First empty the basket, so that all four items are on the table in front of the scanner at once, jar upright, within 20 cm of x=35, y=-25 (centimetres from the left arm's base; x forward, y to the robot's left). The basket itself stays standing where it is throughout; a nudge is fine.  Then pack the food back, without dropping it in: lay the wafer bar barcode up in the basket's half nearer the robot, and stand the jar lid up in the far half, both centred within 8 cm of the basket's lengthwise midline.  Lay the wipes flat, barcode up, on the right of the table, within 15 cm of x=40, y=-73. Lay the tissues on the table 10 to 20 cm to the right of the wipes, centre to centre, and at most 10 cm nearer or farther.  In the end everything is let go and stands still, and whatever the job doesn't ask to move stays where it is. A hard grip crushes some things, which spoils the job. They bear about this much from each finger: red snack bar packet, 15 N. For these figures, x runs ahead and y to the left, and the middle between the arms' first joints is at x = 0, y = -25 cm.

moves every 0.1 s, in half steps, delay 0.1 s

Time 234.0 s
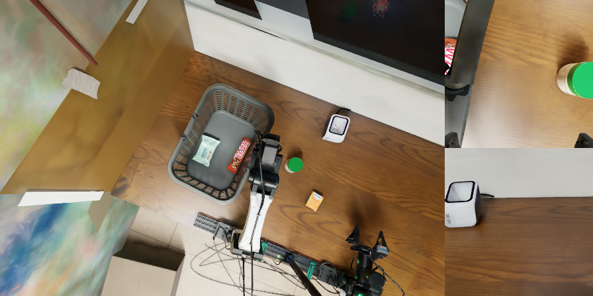C583 R650801206526510596596504474097 L541768279525589538595485474057

L448486537504508483500
L448492537504510483500
L449498538504510483500
L451508538504512483500
L453516539502512484500
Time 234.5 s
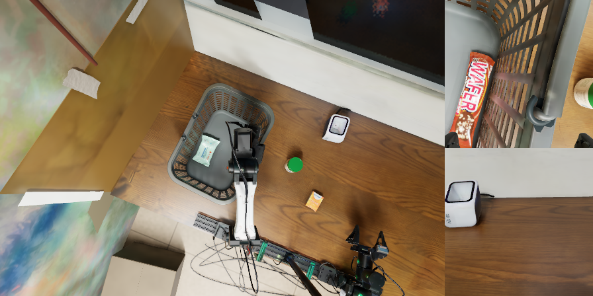C583 R650801206526510596596504474097 L528771288530588538595478476057

L461526536501514487500
L464534534501516487500
L474544530500518489500
L477550529501518491500
L486560523499518492500
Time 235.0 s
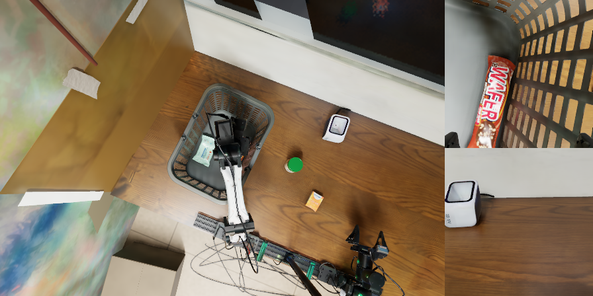C583 R650801206526510596596504474097 L519781295534588532592475471057

L492570516493518494500
L498578512491518495500
L501580508492516497500
L506580504491516499500
L510580503490516502500
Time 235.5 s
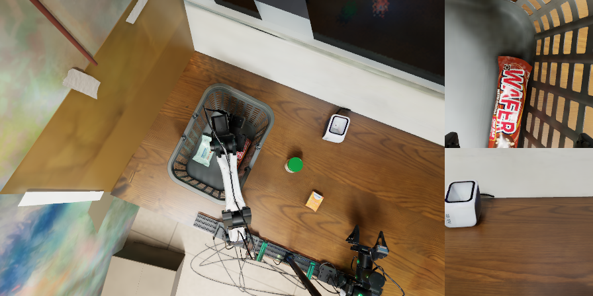C583 R650801206526510596596504474097 L518796298536590524590474465057

L513582499489516505500
L516584498489518505500
L516558496493514503500
L513550495494512502500
L511544495494510502500
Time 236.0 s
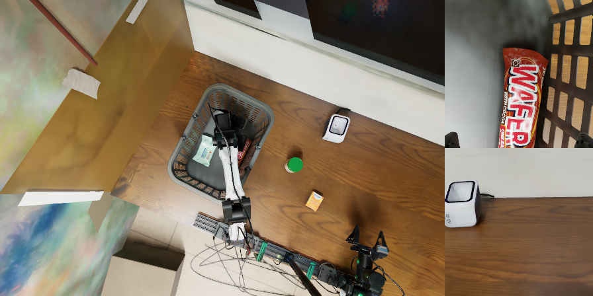C583 R650801206526510596596504474097 L519810299533593516589475461057

L515548494494512502500
L513544495494510502500
L512538493494510500500
L510530494496508500500
L509528496497508499500
